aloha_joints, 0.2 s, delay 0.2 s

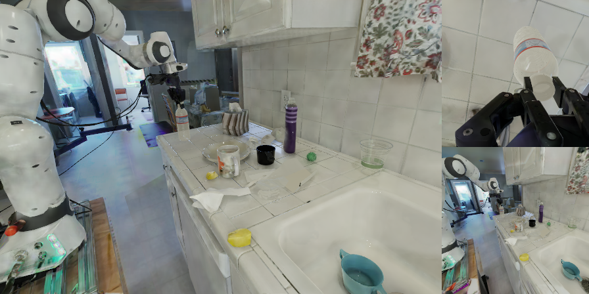R joints 23 18 12 -96 -10 124 31, 582 370 411, 18 2 -98, -16 99 -1, 30. Camera 172 -698 614, 47 80 -37, 84 -53 -7
[0.405, 0.319, 0.210, -1.683, -0.176, 2.160, 0.534, 0.34]

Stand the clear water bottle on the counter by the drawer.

[0.408, 0.362, 0.206, -1.674, -0.192, 2.214, 0.548, 0.00]
